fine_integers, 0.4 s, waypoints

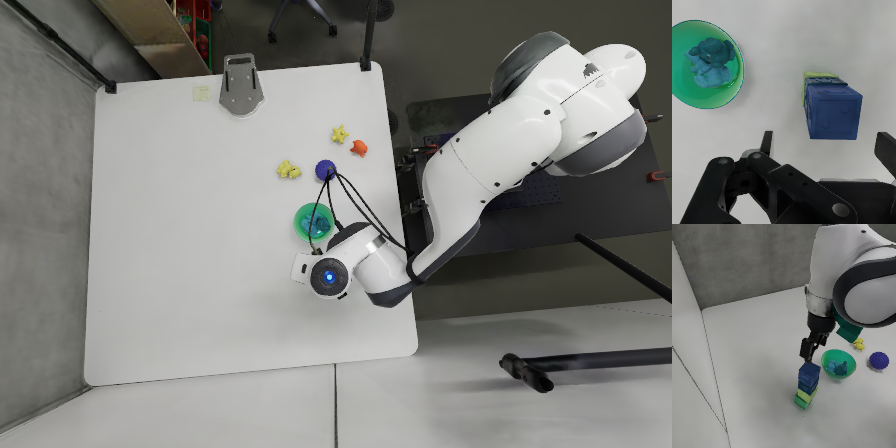R 562 284 267, 2 -2 -100, -41 91 -2, 88. Camera 543 276 1131, -2 -15 -99, -99 12 0
56229,28413,26747,-6520,30603,-286,8760

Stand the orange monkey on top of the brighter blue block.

54675,27986,27059,-6828,30702,-97,8760
